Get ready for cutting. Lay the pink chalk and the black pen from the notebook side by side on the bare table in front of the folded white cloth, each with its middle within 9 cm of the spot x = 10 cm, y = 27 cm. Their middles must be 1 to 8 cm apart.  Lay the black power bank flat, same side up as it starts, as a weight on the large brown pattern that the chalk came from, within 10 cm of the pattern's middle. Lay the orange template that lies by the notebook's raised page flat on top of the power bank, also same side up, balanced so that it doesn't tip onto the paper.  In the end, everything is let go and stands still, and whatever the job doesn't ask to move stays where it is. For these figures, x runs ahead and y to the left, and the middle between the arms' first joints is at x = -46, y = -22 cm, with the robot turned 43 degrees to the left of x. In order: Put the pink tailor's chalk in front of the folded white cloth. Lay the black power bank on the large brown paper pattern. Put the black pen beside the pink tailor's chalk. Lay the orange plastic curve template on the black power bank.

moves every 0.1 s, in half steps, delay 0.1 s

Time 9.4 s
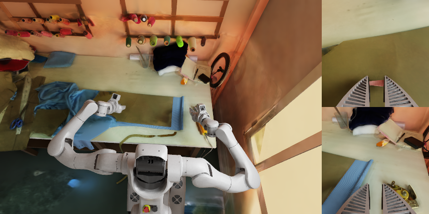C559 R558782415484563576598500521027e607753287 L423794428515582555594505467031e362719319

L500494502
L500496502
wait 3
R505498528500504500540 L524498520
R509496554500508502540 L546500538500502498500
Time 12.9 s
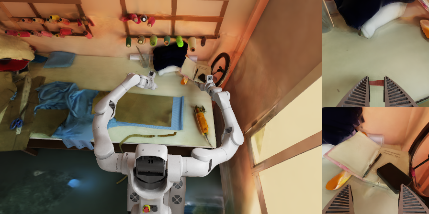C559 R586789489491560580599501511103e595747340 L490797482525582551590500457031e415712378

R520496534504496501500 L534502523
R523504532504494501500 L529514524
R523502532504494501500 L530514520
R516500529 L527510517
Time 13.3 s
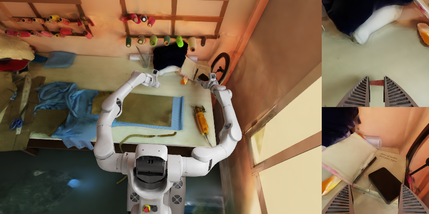C559 R590790494488558581599501514103e593745344 L495799486525582551590499457031e425709379

R513498524502498499500 L521508514500504500500
R508498518502496499500 L513510507
R505500514 L505508505
R505498514 L501512502
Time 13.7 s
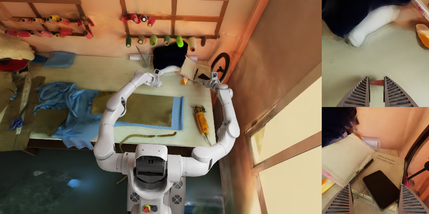C559 R594790498487557581599500516103e591744348 L498801488526582551590499456031e431708380

R503500511502498500500 L502512500
R502500509 L502514500
R502502509 L502514500
R502502509502498499500 L500514500
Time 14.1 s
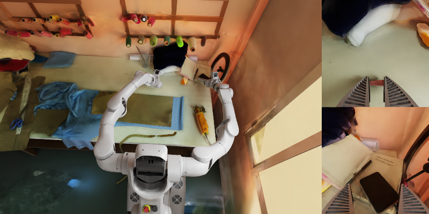C559 R595791500487557581599500516103e589743349 L498802489526582551590499456031e432708380

R500500508 L500510498
L500508498
L500504500
hold
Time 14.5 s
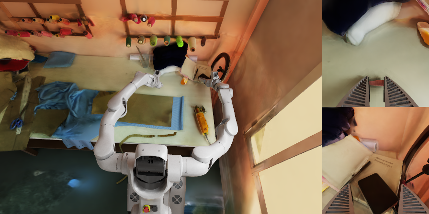C559 R595791501486556582599500516103e588743350 L498803489526582551590499456031e433708380

hold
hold
hold
hold
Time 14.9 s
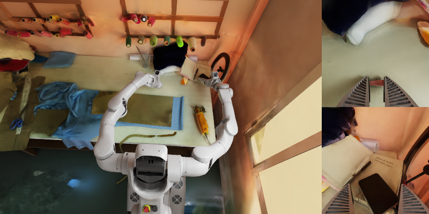C559 R595791501486556582599500517103e588743350 L498804489526582551590499455031e433709380

hold
hold
R502510499500494500500 L500500500500500500518
R506520499500490500500 L500500500500500500518
R507520506500494502500 L500500500500500500512
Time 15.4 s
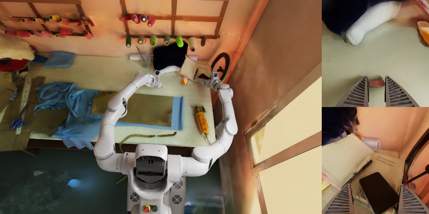C559 R595793501484556581598500520103e588743351 L498804489526582551589499455041e433709380

R501514511
R498510510500498500500
R498510508
R499504506
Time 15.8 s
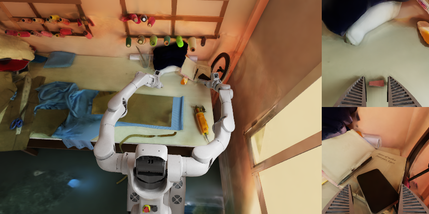C559 R596797502482556581597500522103e584742354 L498804489526582551589499455047e433709380

R499504506
R499508506
R499508506
R497506505
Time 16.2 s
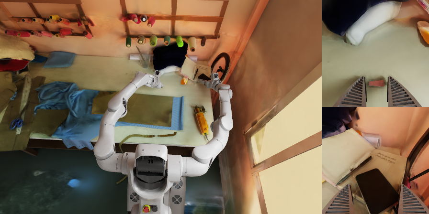C559 R596798503482556581597500522103e581741356 L498804489526582551589499455047e433709380

R497506503
R498504501
R498504501
R498502500
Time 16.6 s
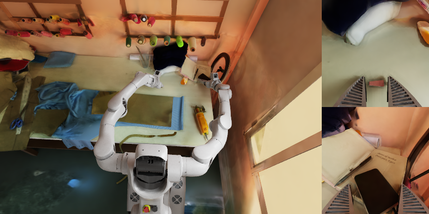C559 R596798504482556581598500522103e580741357 L498804489526582551589499455047e433709380

R496502499
hold
R503506497
R503506497
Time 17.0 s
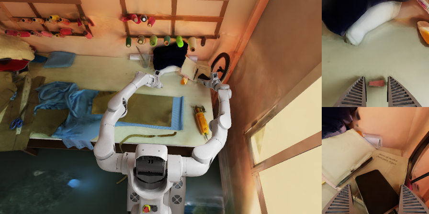C559 R595798504481556581597500523103e579741358 L498804489526582551589499455047e433709380

R503504497
R500504498
hold
hold
hold
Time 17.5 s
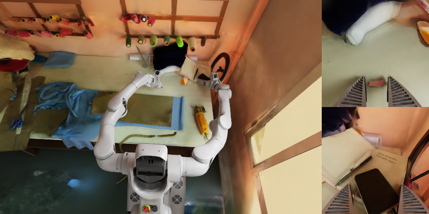C559 R595798504482556581597500523103e580741357 L498804489526582551589499455047e433708380

R500500500500500500460 L499476498
R500500500500498500460 L497454497
R498500500500498500464 L483442484
R498498501500500500474 L468442470
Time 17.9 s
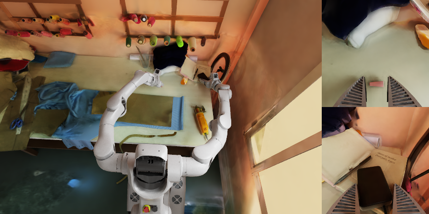C559 R596798504481556581597500522075e579741358 L498798488526582551589500455047e430707380

R498500501500500498474 L466462471
R502500500500500500474 L463474468
L465474465
L471482474
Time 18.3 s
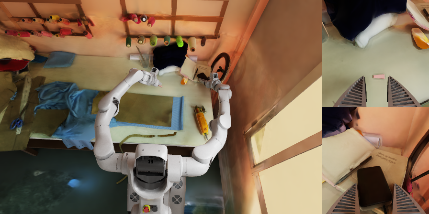C559 R595799504481556581597501523074e579741358 L492789482526582551589500455047e418707378

R494486499 L484496488
R488474497 L495500495
R492476498 L501500496
R496478499 L501500496
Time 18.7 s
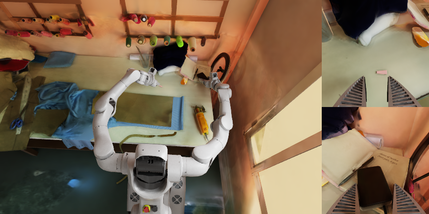C559 R594797503481557580597500523074e582741356 L489788480526582551589500455047e414708378

R494476501 L501500496
R493474502 Le496484499
R495478503 Le498482500
R497480503 L501490506
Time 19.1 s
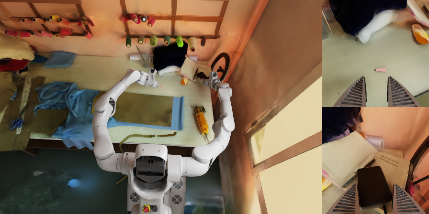C559 R592794502481557580597500523074e584741354 L489788480526582551589500455047e414707378

R497482503
R495480503 L500504498
R495480503
R498482501
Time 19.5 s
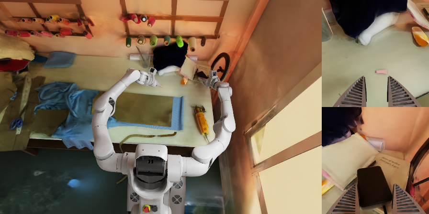C559 R591792502481557580597500523074e585741354 L489788480526582551589500455047e414706377

R500486502
R499490504
R501490504
R501490504
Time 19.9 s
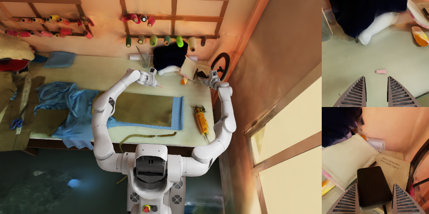C559 R591791502481557580597500523074e586741353 L489788480526582551589500455047e414706377

R499492504
R499494504
R500494502
R500496502
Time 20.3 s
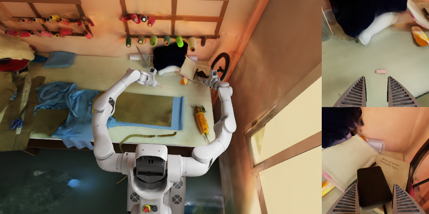C559 R591790502481557580597500523074e586741353 L489788480526582551589499455047e414706377

hold
hold
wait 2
R477494484500502500490 L478498480502498500500
R454490468500506500490 L456494460502496500500
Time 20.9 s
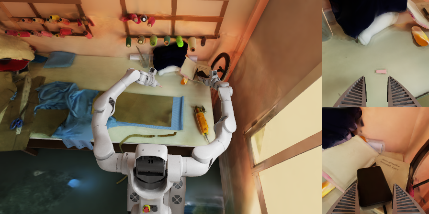C559 R590789502481556581598500522074e587741352 L489787479526582551589499455047e413706377

R465510467 L458502471
R466518463497504497490 L455504472500496500500
R454502460498508500490 L450498461502496499500
R438504450496506499490 L437498454502494500500
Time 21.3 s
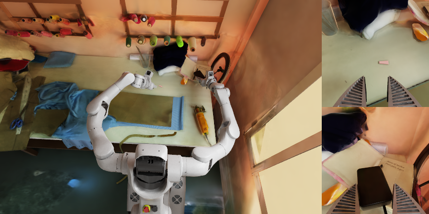C559 R582786497485555582598500517074e591745346 L482786472526581552590499457047e402709373

R464514464 L456504471e457494475
R463512468497502497490 L457500473e457490473
R453504464 L451488465502496499500
R434504457498502500490e488536481 L438490458504494501500
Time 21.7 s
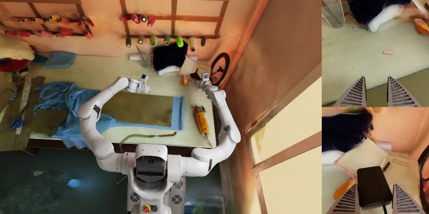C559 R573784491488555582599500514074e593749341 L473786464525581553591499459047e391710367

R459510467e486530488 L454502470
R447520466 L456500471502496500500
R441512463 L448496458e450480451
R433504461 L438496452502494500500e446476441
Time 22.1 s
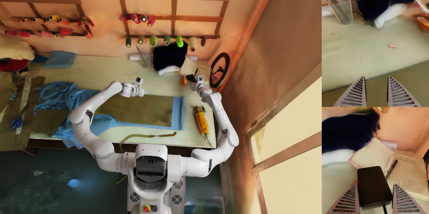C559 R562783484490555583599500512074e591755338 L463786454524581554592500461047e381709358

R453508472 L455488474502494500500
R453508474498494500490 L455492474502496500500
R444506470498494500490 L448492462502496500500
R432506465498494500490 L440496452502494500500
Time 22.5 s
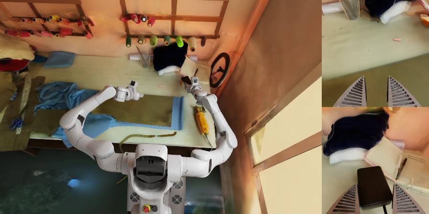C559 R553783479488556582599500514074e590757337 L456784448522580556593500463047e374706350

R452506476 L456498469
R452506478500492500490 L459500467
R443506473500490500490 L450496459500496498500
R432510469498488500490e478522497 L440496452502494499500
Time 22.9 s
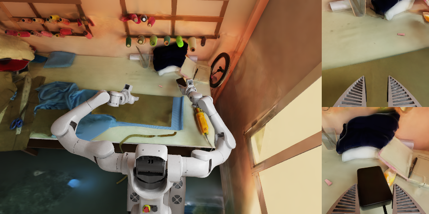C559 R543783474485556582598500518074e588760336 L447783440522579557594500465047e368703339

R450512475498492500490e480518499 L456498469
R452512478498490500490 L454498470
R442510475499488498490 L446494462502496500500
R429512470499486498490 L438530433496494501500
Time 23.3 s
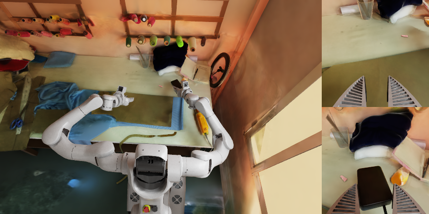C559 R532784470479556580597501525074e585762336 L439776436521576561595500467047e364701327

R451506480500490500490 L447546429491496502500e489572429
R451506480500490500490 L432542415492494500500e484600416
R438510474500488498490 L417542403490492500500e481618403
R429510470500486498490 L398540395490490500500e481620386
